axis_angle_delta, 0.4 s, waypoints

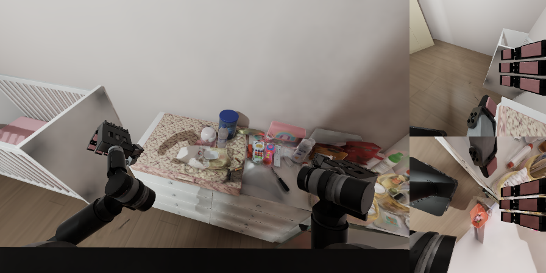R 407 -488 246, 64 -9 -77, -49 -82 -31, 62, tips -28 90 162, -22 154 180, -28 176 156, -24 197 129. L 525 384 278, 40 -9 -91, -39 -92 -8, 61, tips -25 -98 158, -22 -160 172, -29 -182 148, -27 -201 120. Base. Camera 111 -2 862, 68 -1 -73, 0 -100 1

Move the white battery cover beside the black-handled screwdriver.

right position: 0.0 0.0 0.0; rotation: -0.06 -0.13 0.99 0.1; gripper: 6.1; thumb: 0.0 0.0 0.0; index: 0.0 0.0 0.0; middle: 0.0 -0.1 0.0; ring: 0.0 0.0 0.0
left position: 0.0 0.0 0.0; rotation: 0.33 -0.21 0.92 0.1; gripper: 6.1; thumb: 0.0 0.0 0.0; index: 0.0 0.0 0.0; middle: 0.0 0.0 0.0; ring: 0.0 0.0 0.0
base: 2.0 0.5 0.9
